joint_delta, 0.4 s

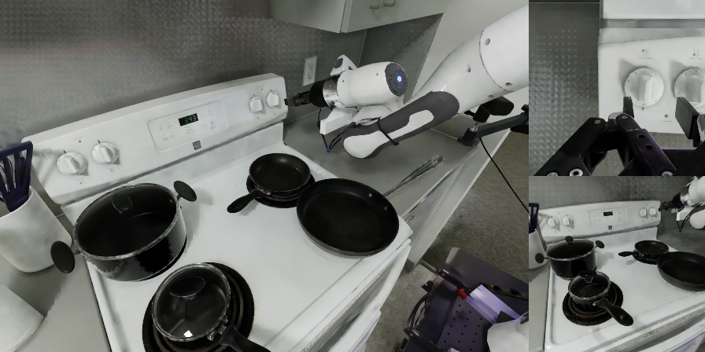R joints 19 19 -31 -117 -18 200 23, 777 -75 245, 89 -12 -44, 14 99 0, 45. Camera 287 548 589, 54 -54 -64, -71 -71 0

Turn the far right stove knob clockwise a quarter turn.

R506520494513508517501501
